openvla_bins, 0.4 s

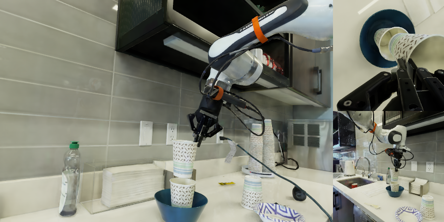R 105 107 657, -36 93 -12, -93 -37 -8, 5. Camera 294, 6 -99 8

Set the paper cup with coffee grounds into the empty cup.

127 162 126 128 128 128 1
